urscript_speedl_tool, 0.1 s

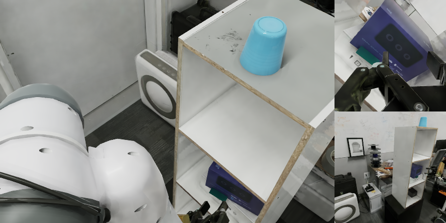R 128 864 371, 56 23 80, 69 -66 -29, 58. Camera 745, 0 78 62, 100 0 0

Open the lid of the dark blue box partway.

speedl(in_tool([0.010, 0.028, 0.056, 0.05, -0.04, -0.72]), a=5)
rq_move(102)
